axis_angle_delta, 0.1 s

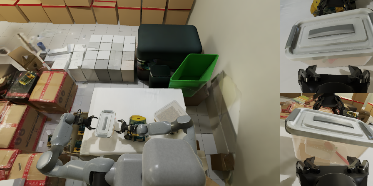R 359 269 65, 22 83 -51, 96 -10 24, 89. L 373 439 79, 11 -63 -77, -98 7 -20, 89. Camera 47 52 1307, 48 0 -88, 2 -100 2

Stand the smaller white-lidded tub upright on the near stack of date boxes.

right position: -0.1 1.7 -0.6; rotation: 0.54 0.60 0.58 0.8; gripper: 8.9
left position: -0.4 -1.8 -1.6; rotation: -0.23 0.79 -0.56 0.5; gripper: 8.9
